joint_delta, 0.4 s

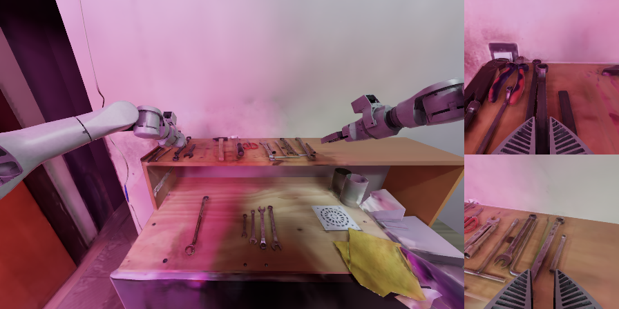R joints -6 -65 -4 -102 82 -77 -8, 701 -358 376, 81 22 -55, 26 -96 -1, 27. L joints -33 59 75 -95 -111 35 46, 811 272 312, 83 2 -55, 2 -100 0, 14. Base. Camera 47 18 611, 91 1 -41, 1 -100 -1

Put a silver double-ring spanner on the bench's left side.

R500500500500500500500501 L479501491499477523516486 B500500500
